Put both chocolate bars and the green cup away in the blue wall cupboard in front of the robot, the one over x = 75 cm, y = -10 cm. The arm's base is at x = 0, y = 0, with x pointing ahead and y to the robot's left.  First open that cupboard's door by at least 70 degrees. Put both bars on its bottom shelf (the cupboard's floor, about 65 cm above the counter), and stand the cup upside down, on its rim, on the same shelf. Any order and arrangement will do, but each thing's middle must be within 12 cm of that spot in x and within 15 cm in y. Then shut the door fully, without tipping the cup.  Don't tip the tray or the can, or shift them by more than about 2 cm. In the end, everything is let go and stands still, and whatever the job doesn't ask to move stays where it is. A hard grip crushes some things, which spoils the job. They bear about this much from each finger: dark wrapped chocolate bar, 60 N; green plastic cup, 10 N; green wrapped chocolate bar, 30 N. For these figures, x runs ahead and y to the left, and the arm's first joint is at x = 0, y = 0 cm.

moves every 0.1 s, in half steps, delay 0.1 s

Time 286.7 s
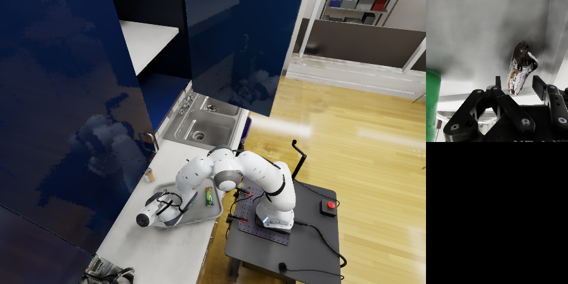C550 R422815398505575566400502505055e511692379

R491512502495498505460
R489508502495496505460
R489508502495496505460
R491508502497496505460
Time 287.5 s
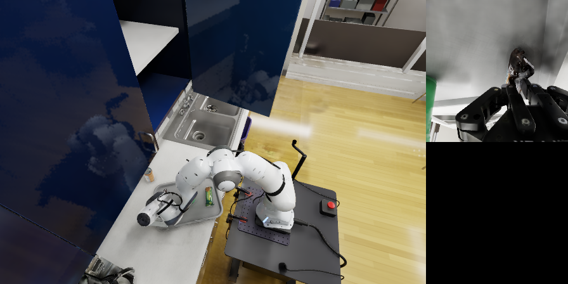C550 R420816399503576565400500504017e511693379

R504504499498500500484
R504504499
R505504497
R505504497
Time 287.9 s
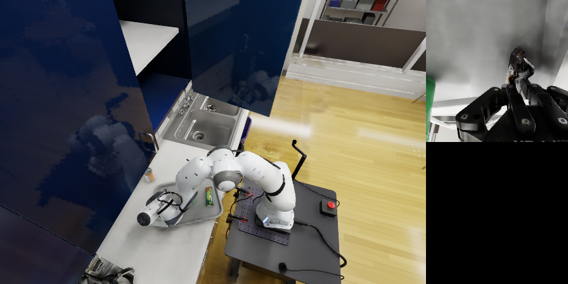C550 R420816399502576564400500504017e511693379

R505504497
R507488498
R509472496
R516436496
R520402495
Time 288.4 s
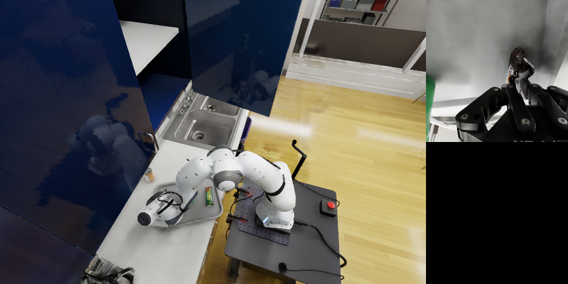C550 R420816399502577564400499504017e512692379

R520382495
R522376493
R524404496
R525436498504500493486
